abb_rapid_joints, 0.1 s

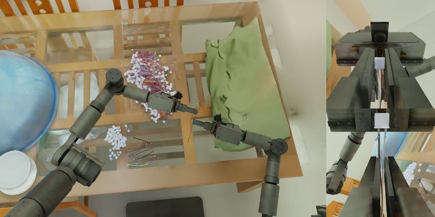R joints 99 -92 -73 -90 85 84 -22, 420 -131 199, 38 93 0, 46 -19 -87, 3. L joints -133 -108 122 -41 -101 79 34, 457 -126 217, -39 -92 0, -46 19 86, 8. Camera 80 10 1207, 37 -2 -93, -8 -100 -1
T_ROB_R: MoveAbsJ [99.2,-91.9,-73.4,-89.7,84.9,84.5,-21.9], vmax, fine, tool0;
T_ROB_R: g_MoveTo 2.8;
T_ROB_L: MoveAbsJ [-133.1,-108.0,122.0,-41.0,-100.6,78.8,34.2], vmax, fine, tool0;
T_ROB_L: g_MoveTo 7.8;

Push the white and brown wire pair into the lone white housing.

T_ROB_R: MoveAbsJ [98.9,-92.0,-73.5,-89.8,85.0,84.3,-22.2], vmax, fine, tool0;
T_ROB_R: g_MoveTo 0.0;
T_ROB_L: MoveAbsJ [-132.5,-107.5,122.7,-42.5,-100.3,78.5,33.1], vmax, fine, tool0;
T_ROB_L: g_MoveTo 2.6;
